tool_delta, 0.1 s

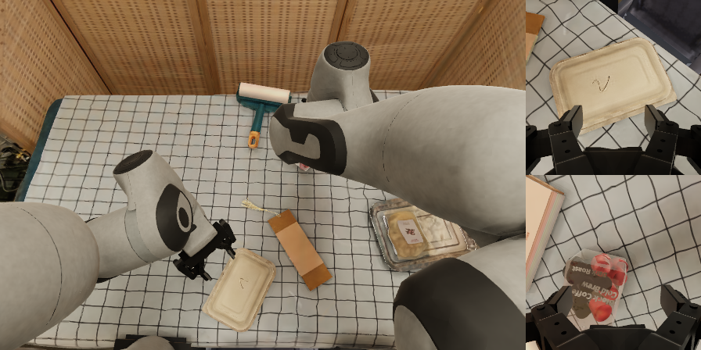R 128 703 401, 0 100 8, -42 7 -91, 85. L -100 748 116, 33 87 -36, -72 -1 -69, 59. Camera 839, 0 91 41, 100 0 0

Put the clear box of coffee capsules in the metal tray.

R457475517513508528499 L499494505500501502501
